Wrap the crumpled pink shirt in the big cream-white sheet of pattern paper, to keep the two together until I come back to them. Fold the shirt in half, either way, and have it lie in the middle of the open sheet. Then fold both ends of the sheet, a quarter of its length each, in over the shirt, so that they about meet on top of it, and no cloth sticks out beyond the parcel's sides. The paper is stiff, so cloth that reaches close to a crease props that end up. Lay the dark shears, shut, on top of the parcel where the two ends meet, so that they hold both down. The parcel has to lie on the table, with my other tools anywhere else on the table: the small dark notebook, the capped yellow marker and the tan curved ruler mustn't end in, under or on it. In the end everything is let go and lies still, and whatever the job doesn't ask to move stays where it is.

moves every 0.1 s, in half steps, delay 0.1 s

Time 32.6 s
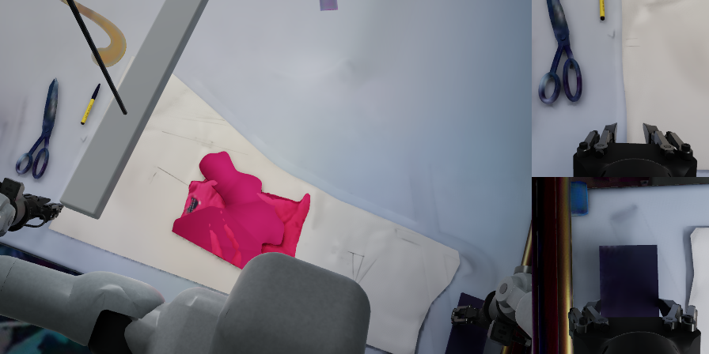C571 R618883285499599489406502535080e625724249 L367876365516591539593500462039e362728298

R498538501
R497526499
R500512504500500500514
R501504504500500500510
R502500506500500500508
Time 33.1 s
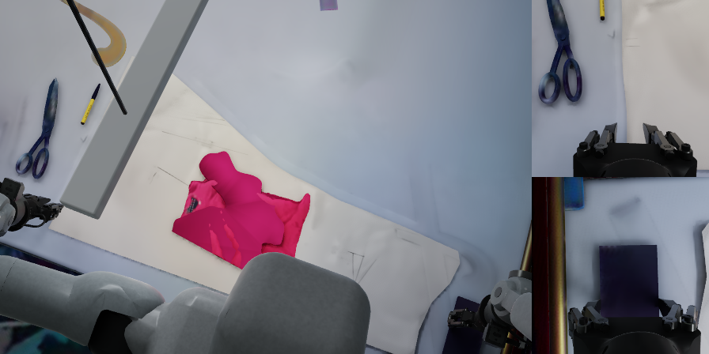C571 R618888285498599489406502535088e626728251 L367876365516591539593500462039e362728298

R502498506
R500498504e502504493
R500498504e502504493
R500500504
hold
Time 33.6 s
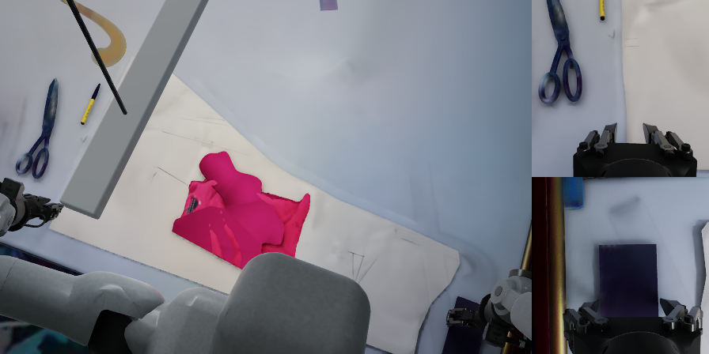C571 R618888285498599489406502535089e626729250 L367876365516591539593500462039e362728298

hold
hold
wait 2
R502488499
R500474500
R490450502502500499460
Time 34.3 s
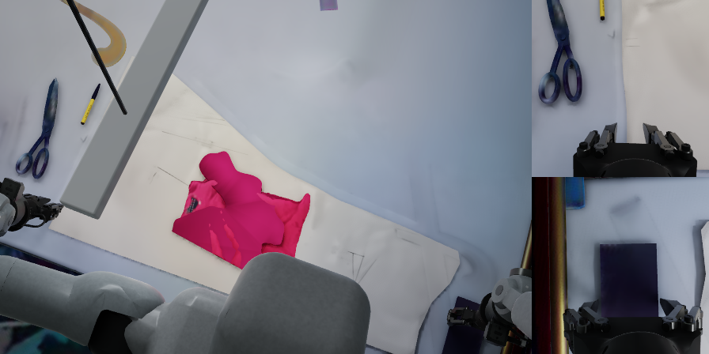C571 R618885285498599488406503535089e626727249 L367876365516591539593500462039e362728298

R481432501503500501460
R438446499503500501462
R403470497504502499481
R369486486503500501492
R362492483
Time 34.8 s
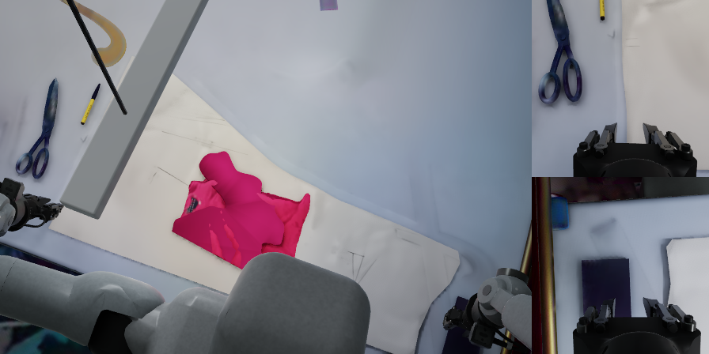C571 R602876284500600491407503537041e624721245 L367876365516591539593500462039e362728298

R403504486e513532500
R447516490e516542490
R478514498
R489504498
hold
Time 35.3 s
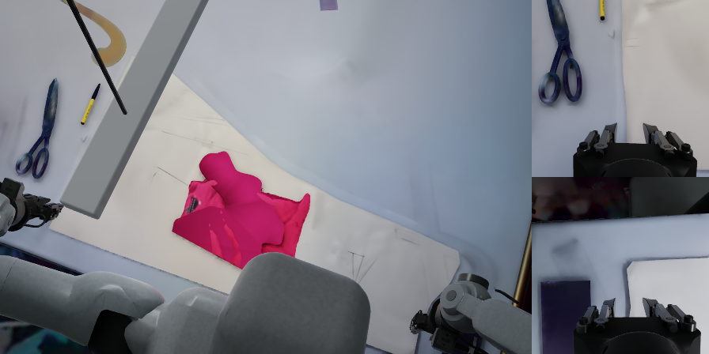C571 R589877282499600490407502536041e626726246 L367876365516591539593500462039e362728298

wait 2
R496508500 L501508502
R496518500 L501516502
R494532496 L505530502
R494540496e510540511 L503540503
R493534494e509536507 L502534499
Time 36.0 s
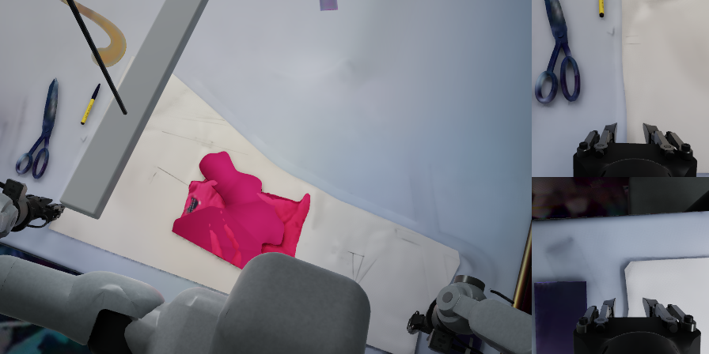C571 R587882282499600491407502536041e626729248 L367881366516590540593500462039e361731300

R496526495 L497524499
R499518498 L497516499
R500514500 L500512500
R500508500500500500460 L500506500499500498461
R500504500500500500460 L500502500500500500461
